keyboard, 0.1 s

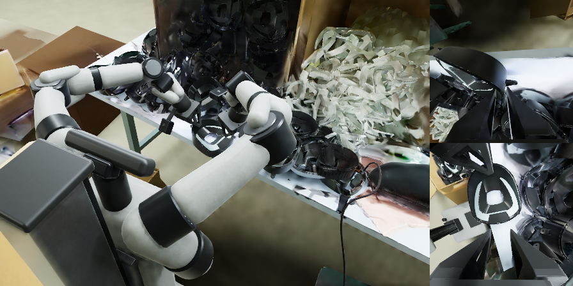R 47 757 821, -20 94 26, 76 -1 65, 36. L -63 800 908, 42 90 11, -68 23 70, 20. Camera 843, 0 70 71, 100 0 0

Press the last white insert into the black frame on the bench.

R> d5 r10 s9 L> a5 r10 s1
